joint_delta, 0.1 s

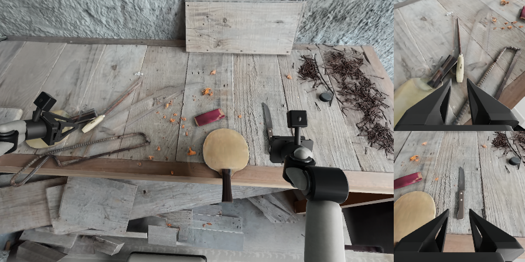R joints -17 51 13 -102 50 65 -8, 607 -432 82, 71 3 -70, 3 -100 -1, 41. L joints -25 37 -4 -105 16 62 -42, 648 237 70, 58 -40 -70, -57 -82 0, 32. Torso joints 629. Base. Camera 333 -207 624, 48 4 -88, 5 -100 -2

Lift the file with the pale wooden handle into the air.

R500500500500500500500501 L497475472552478457502501 B500500500
